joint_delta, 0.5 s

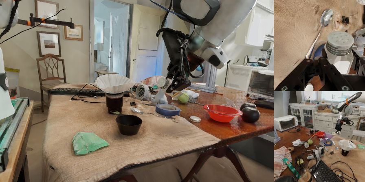R joints -33 36 3 -91 30 101 -31, 570 -195 140, -7 63 -78, 25 76 60, 43. Camera 199 -655 243, 46 86 -22, 89 -45 6

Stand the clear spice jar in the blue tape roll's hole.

R502598487612617401847461
